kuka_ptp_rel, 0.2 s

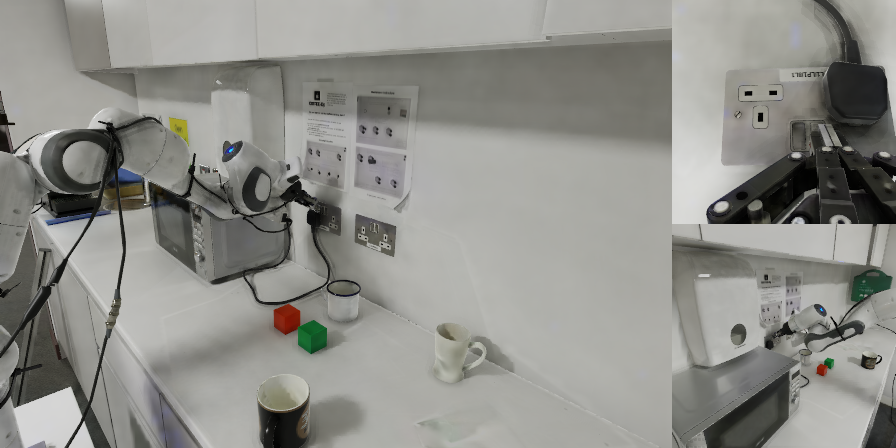R joints 20 26 -14 -95 -16 175 26, 838 138 238, 82 3 -58, -2 100 2, 0. Camera 84 -779 578, 64 70 -31, 74 -67 2

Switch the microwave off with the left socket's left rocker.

PTP_REL {A1 -0.01, A2 0.06, A3 0.00, A4 0.06, A5 0.11, A6 0.00, A7 -0.08}
